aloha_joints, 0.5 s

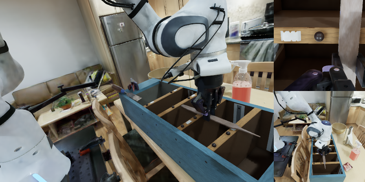R joints -20 23 -3 -124 0 147 69, 515 -220 181, 0 1 -100, 100 -6 0, 21. Camera 164 -440 483, 42 82 -39, 81 -53 -24
[-0.354, 0.403, -0.053, -2.171, -0.002, 2.563, 1.203, 0.24]

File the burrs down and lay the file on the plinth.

[-0.361, 0.408, -0.052, -2.161, -0.006, 2.559, 1.198, 0.00]
